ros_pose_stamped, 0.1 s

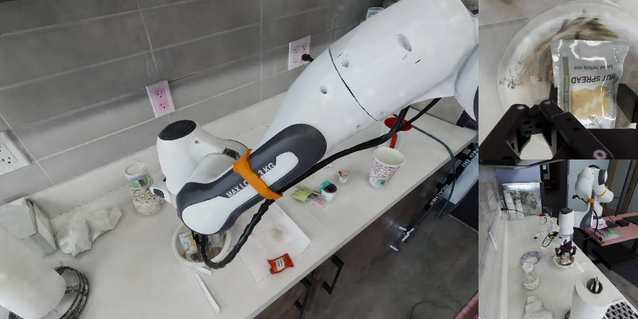R 545 441 56, -1 4 -100, -98 21 1, 63. Camera 163 513 648, 66 -36 -66, -52 -85 -6
pose: {position: {x: 0.5452, y: 0.4410, z: 0.0559}, orientation: {x: -0.630, y: 0.777, z: 0.016, w: 0.009}}
gripper: {position: 0.0627}

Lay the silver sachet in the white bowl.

pose: {position: {x: 0.5511, y: 0.4413, z: 0.0504}, orientation: {x: -0.633, y: 0.774, z: 0.000, w: 0.000}}
gripper: {position: 0.0224}
